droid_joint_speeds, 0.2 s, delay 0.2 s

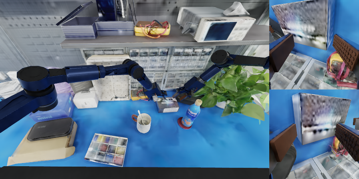R joints -9 32 -82 -50 -56 15, 530 -286 89, 2 51 -86, -12 86 50, 61. L joints -2 98 -36 76 -44 -57, 520 -166 87, 25 -48 -84, 5 87 -49, 64. Torso joints 28. Base. Camera 19 0 644, 73 1 -68, 1 -100 0

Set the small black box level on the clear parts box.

[-0.16, 0.08, 0.02, -0.06, 0.18, 0.01, 0.17, 0.13, 0.20, 0.27, 0.00, 0.08, 0.13, 0.16, 0.000, 0.000, 0.000, 0.00]
